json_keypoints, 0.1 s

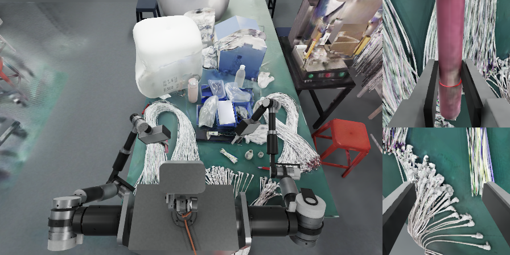R 508 -278 156, -32 46 -83, 47 -68 -56, 46. L 477 131 173, 3 -40 -92, 2 -92 40, 15. Camera -147 -21 1301, 55 0 -84, 1 -100 0
{"right": {"points": [547.0, -333.0, 255.9, 492.7, -256.0, 174.7, 523.7, -300.7, 138.1]}, "left": {"points": [473.7, 179.0, 282.6, 477.8, 115.2, 179.5, 477.2, 147.4, 165.5]}}

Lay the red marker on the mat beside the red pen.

{"right": {"points": [547.2, -332.9, 255.9, 493.3, -256.6, 174.2, 523.4, -300.1, 138.6]}, "left": {"points": [483.4, 139.3, 260.7, 496.0, 72.6, 160.5, 492.8, 100.7, 146.4]}}
